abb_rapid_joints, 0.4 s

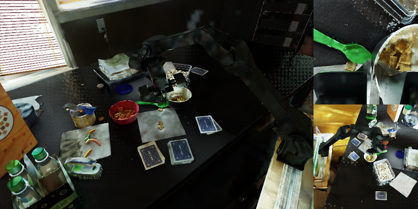R joints 2 140 120 -74 15 44, 458 -29 48, -5 -27 -96, -66 -71 24, 4. Camera 96 477 503, 50 -61 -61, -80 -60 -6
MoveAbsJ [2.0,139.9,119.9,-73.9,15.3,44.2], vmax, fine, tool0;
g_MoveTo 4.1;

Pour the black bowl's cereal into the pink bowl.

MoveAbsJ [2.0,139.8,119.8,-73.8,15.4,44.2], vmax, fine, tool0;
g_MoveTo 0.0;
